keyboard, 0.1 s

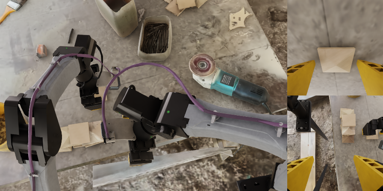R -115 701 175, -53 84 -7, -16 -1 99, 93. L -260 836 385, 0 100 1, 16 2 -99, 93. Camera 849, -10 91 40, 99 11 0

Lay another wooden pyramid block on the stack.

L> w1
